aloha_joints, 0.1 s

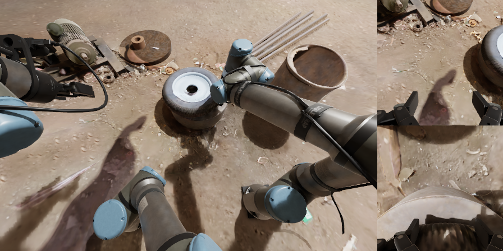R joints -63 -98 -109 -61 90 142, 519 -190 142, -1 0 -100, -91 43 1, 88. L joints -45 -53 -111 -85 72 40, 371 365 416, 48 0 -88, 2 -100 1, 88. Camera 63 28 772, 44 -2 -90, -7 -100 -1
[-0.791, -0.920, -1.943, -1.481, 1.254, 0.690, 1.00, -1.100, -1.719, -1.900, -1.070, 1.576, 2.477, 1.00]

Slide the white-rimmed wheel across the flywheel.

[-0.791, -0.920, -1.943, -1.481, 1.254, 0.690, 1.00, -1.091, -1.730, -1.888, -1.068, 1.579, 2.484, 1.00]
